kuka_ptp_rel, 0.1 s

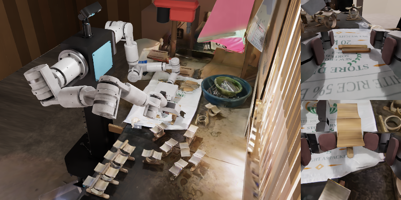R joints -160 -83 -52 89 10 19 -90, 497 121 94, 6 67 -74, 100 -10 -1, 24. L joints -92 -81 78 -93 -86 106 87, 355 164 48, -5 -97 -22, -100 6 -3, 101. Camera 826 -1243 1161, -28 78 -56, 94 34 0

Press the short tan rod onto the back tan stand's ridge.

R: GRIP(13.5)
L: PTP_REL {A1 -0.09, A2 -0.12, A3 0.26, A4 0.47, A5 0.31, A6 -0.23, A7 0.55}
L: GRIP(100.9)
